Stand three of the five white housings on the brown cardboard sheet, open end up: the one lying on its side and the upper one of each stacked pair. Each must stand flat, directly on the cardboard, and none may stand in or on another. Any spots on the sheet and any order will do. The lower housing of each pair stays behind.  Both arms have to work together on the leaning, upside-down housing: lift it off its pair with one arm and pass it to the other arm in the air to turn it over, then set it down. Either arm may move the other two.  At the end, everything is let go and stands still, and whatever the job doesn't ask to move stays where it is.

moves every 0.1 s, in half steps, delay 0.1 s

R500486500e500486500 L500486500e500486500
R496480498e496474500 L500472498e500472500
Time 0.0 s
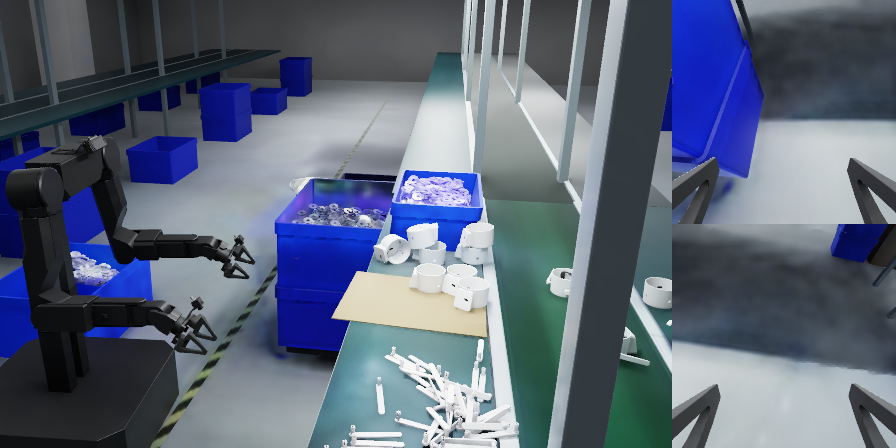C520 R411742645584552484491485402099e292719649 L424742778585553499490514401100e307719797

R496466498e496460500 L500458498e500460500
R496454498e498448500 L500446498e500448500
R498442498e498438500 L500438498e500438502
R498434498e498430500 L500430498e500430500
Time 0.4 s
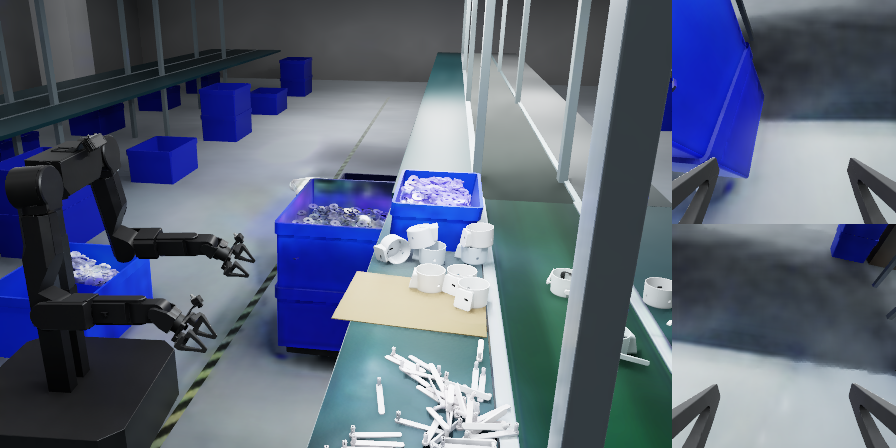C520 R411740645584552484491485402099e292717649 L423740778584554499490514401100e307718797

R500426498e498424500 L500422498e498424500
R500418498e498416500 L502414498e498416498
R500418498e498408500 L504410498e500408498
R500418496e496400502 L504412500e498400498
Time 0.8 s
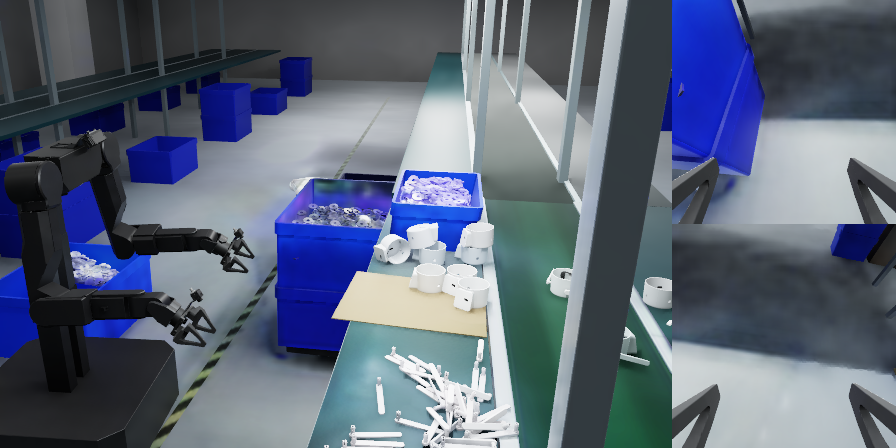C520 R410735645583553484491485402099e292714648 L423735778584555499490514401100e307714797

R500418496e496392504 L504410498e498392498
R502416496e497386506 L506410495e497384494
R502414496e497378508 L506408495e497378492
R502414496e497370512 L506408495e497370488
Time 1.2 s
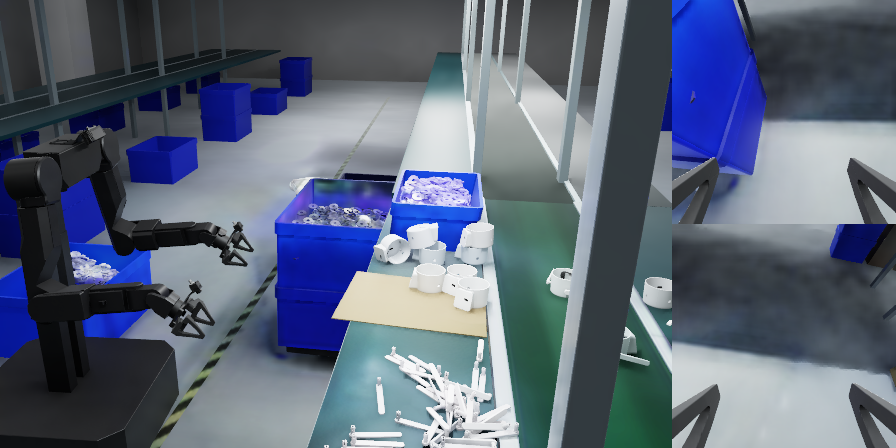C520 R410728645583553484491485402099e292711647 L422729779583555499490514401100e307711798

R504426496e497378514 L508418495e497378486
R506440495e498384516 L510432495e497384484
R503438494e498376516 L508430497e497376484
R501444494e498382516 L506436497e497382484
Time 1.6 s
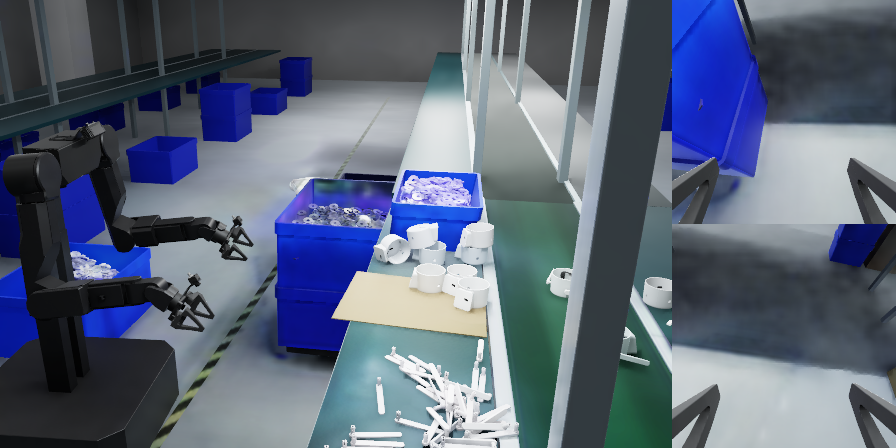C520 R410723645584553484491485402099e292708647 L423724779584554499490514401100e308708799

R504434496e498374516 L508428495e497374484
R501442494e498380516 L506436497e497380484
R504434496e498372516 L508426495e497372484
R503440494e498378516 L506434497e495378484
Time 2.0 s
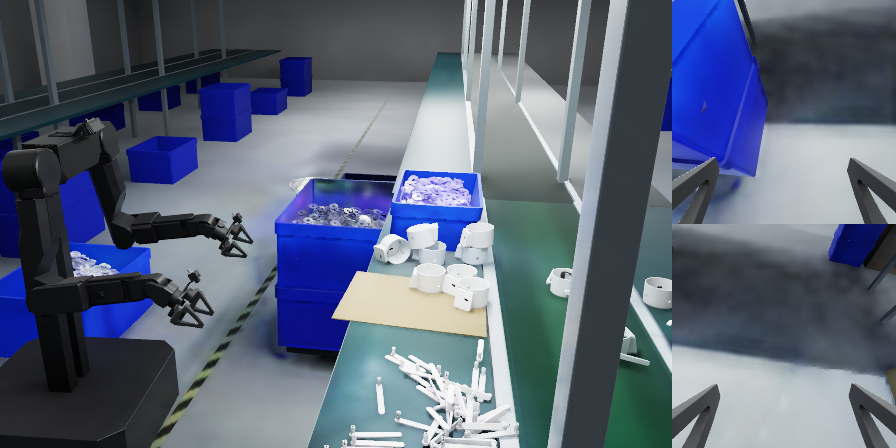C520 R410720645583553484491485402099e292705647 L422721778584555499490514401100e308705799

R503444494e498384516 L508438497e495384484
R503438494e498376516 L508430497e495376484
R501444494e498382518 L506438497e495382484
R503436494e498374518 L506428497e495374484
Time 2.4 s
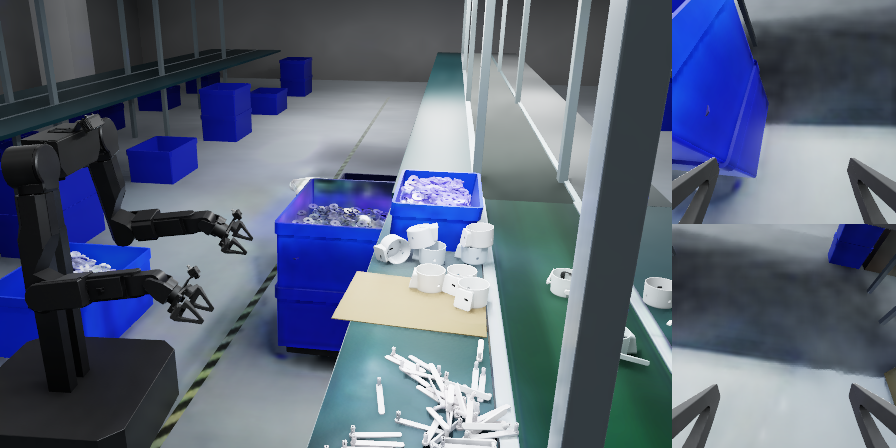C520 R410717645584553484491485402099e292702647 L423718778584554499490514401100e308702799

R501442494e498380516 L506436497e495380484
R503434494e498372518 L508428497e495372484
R503440494e498378518 L506434497e495378484
R503444494e496384518 L508438497e495384484
